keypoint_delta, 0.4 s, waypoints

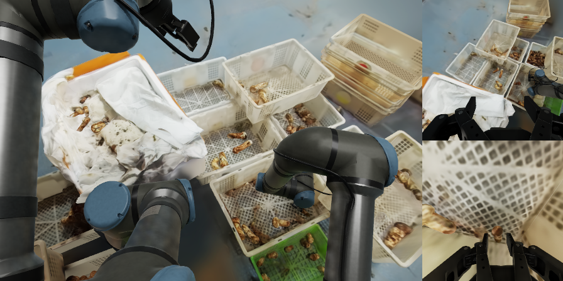R 439 1193 359, 23 94 -25, 73 0 68, 38. L -77 394 527, 29 88 38, 79 1 -61, 88. Camera 1250, 0 85 52, 100 0 0

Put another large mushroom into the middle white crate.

R508531489504500498504500510 L500500500
